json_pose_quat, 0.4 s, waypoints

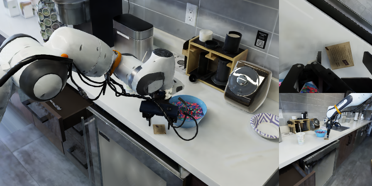R 631 -254 40, 5 2 -100, -30 95 0, 73. Camera -214 -676 884, 69 42 -59, 52 -85 0
{"arm": {"position": [0.631, -0.254, 0.040], "rotation": [0.025, -0.153, 0.988, 0.005], "gripper": 0.073}}

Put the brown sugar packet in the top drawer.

{"arm": {"position": [0.634, -0.255, 0.000], "rotation": [0.025, -0.154, 0.988, 0.005]}}
